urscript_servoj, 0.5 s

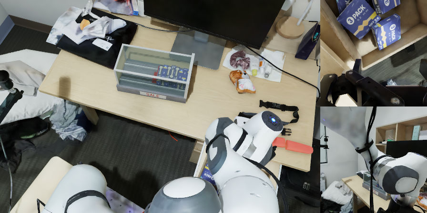R joints -91 48 50 -119 -44 129 -72, 392 -319 81, -15 18 -97, -86 46 22, 88. Camera 49 -212 1122, 39 17 -90, 40 -92 0
servoj([-1.5808, 0.8306, 0.8739, -2.0725, -0.7736, 2.2531, -1.2557])
rq_move(0)

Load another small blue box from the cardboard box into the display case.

servoj([-1.7141, 0.8753, 0.8415, -2.2042, -0.9555, 2.4986, -1.5112])
rq_move(1)
